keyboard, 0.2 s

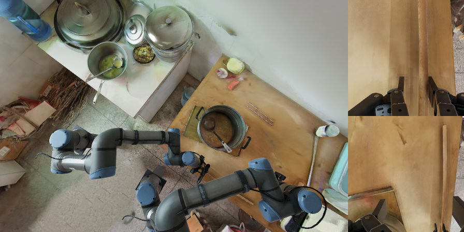R 481 959 -194, 2 100 -2, -54 0 -84, 88. L 183 1274 -137, 33 91 -24, -59 0 -81, 31. Camera 1295, 0 99 17, 100 0 0

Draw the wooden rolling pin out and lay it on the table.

L> a1 r3 w1 z21
